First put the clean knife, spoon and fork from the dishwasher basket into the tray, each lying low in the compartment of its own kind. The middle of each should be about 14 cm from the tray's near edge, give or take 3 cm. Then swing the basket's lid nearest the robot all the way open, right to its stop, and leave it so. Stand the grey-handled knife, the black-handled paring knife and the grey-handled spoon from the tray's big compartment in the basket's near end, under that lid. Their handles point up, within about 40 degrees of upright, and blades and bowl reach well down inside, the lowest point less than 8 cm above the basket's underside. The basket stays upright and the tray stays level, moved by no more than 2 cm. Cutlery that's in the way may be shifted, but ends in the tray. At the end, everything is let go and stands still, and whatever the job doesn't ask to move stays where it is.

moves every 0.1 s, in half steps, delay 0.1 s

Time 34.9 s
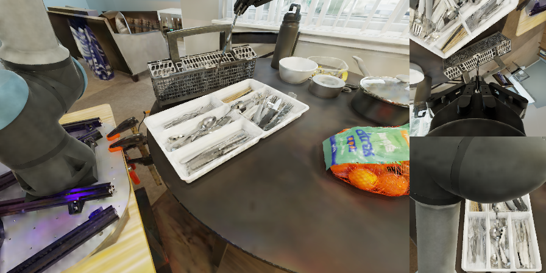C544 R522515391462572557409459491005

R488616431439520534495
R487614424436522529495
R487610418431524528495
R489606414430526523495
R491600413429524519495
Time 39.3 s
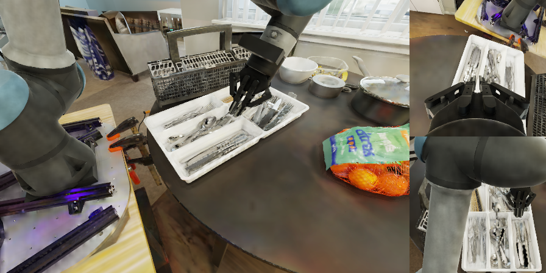C544 R517563342454585476428480566009

R489460512531474497500
R489460512531476497500
R489460512533476495500
R489462512534476497500
R488460510533474495494
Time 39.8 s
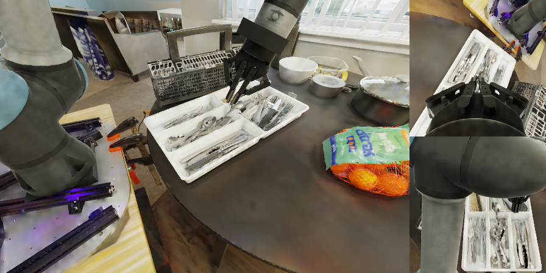C544 R514554345459591490416467543006

R488460510531474497494
R492474507520484499494
R497488503508494501500
hold
hold
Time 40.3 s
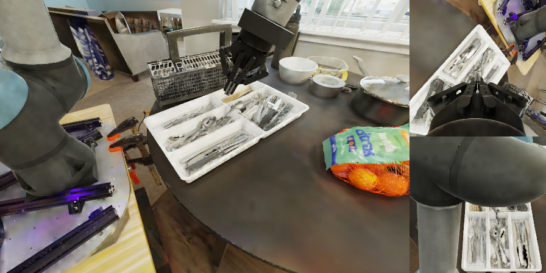C544 R512549347461592500411462526001

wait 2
R498498504502498499499
R488504510508494501499
R476510521515486503499
R462516533524478506499
R452520542531470508499
R440522550538466507499
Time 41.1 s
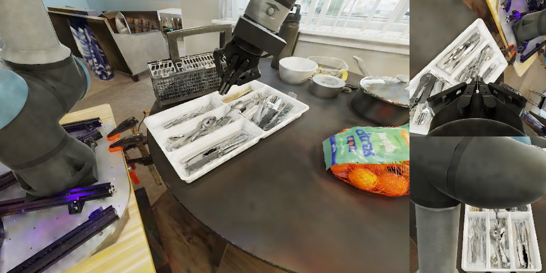C544 R508551350458591506410458513001

R429524556545462506499
R423522561548460503499
R420520564552458502499
R420518564552458499499
R420516564554460498499
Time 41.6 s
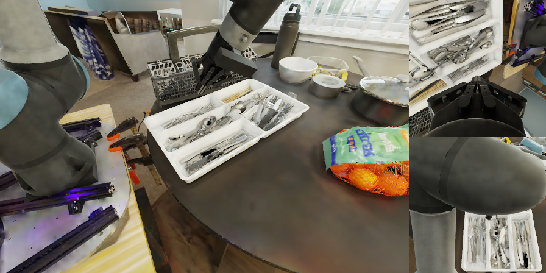C544 R492556363450583524415458470001

R422514563554464495499
R424510558553468494499
R430506553549470492499
R438504548546474492499
R446502542540478492499
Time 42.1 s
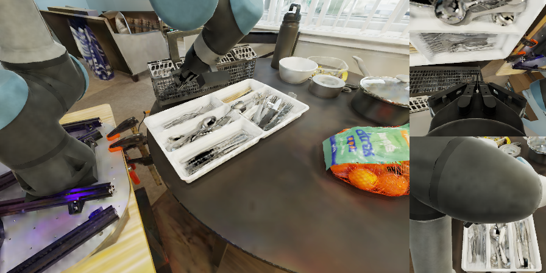C544 R475559376444571542426481435001

R455502534533484492499
R466500525523488493499
R479500516515492495499
R489500509506496498499
R495500504
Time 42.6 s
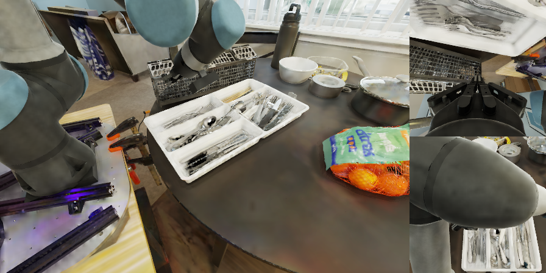C544 R467559382443564551433499426001

R497500503
hold
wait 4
R492508515
R479524542
R473530555
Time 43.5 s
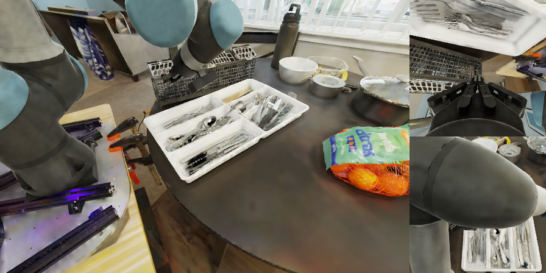C544 R466560384443565551433500425001

R482520537
R494506511
hold
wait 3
R500486497
R499470496501498502499
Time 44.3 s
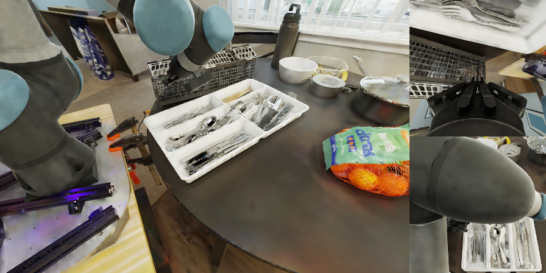C544 R463563390443564551433500425001

R502458496
R503456495
R504452499
R503448500
R499446511
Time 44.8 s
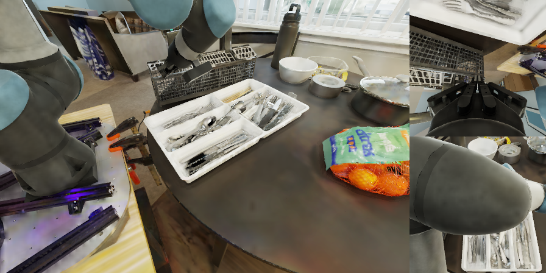C544 R463553389442564551434499425001

R496444520
R489450536
R484458546
R484476540
R490486528
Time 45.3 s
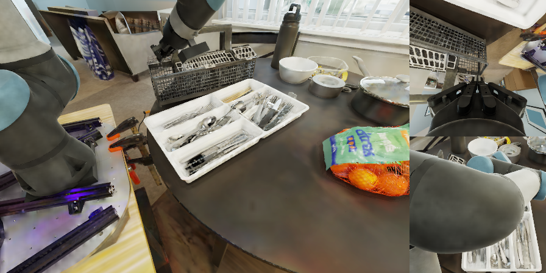C544 R460543395442564551434499425001

R493494519
R493496519
R494496518
R497496515
R496498514
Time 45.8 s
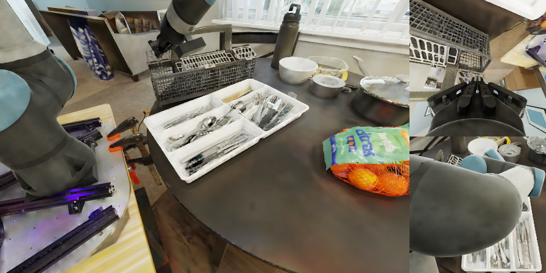C544 R458542400442564551434499425001

R498498510
R498498510
R498500510
R499500511
R498500510
